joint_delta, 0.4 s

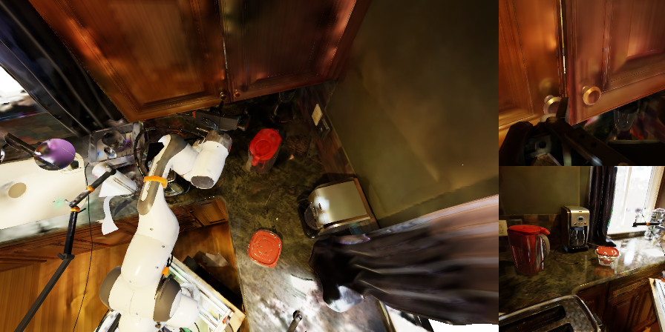R joints 21 -3 -1 -99 57 179 122, 723 174 623, 93 34 -15, 34 -94 0, 83. Camera 291 -193 1324, 34 23 -91, 57 -82 0

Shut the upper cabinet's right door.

R500469502462498493500500
